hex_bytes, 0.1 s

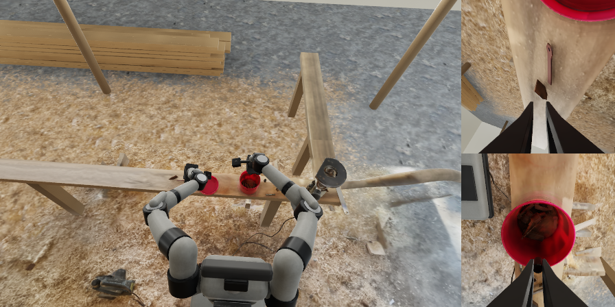R 130 1181 632, -10 99 1, 2 -1 100, 8. L -213 1268 654, -40 86 30, -5 31 -95, 12. Camera 1357, 2 85 53, 100 -2 0

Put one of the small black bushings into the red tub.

7E47FA8D5800800800FFF800800800800800800DB6
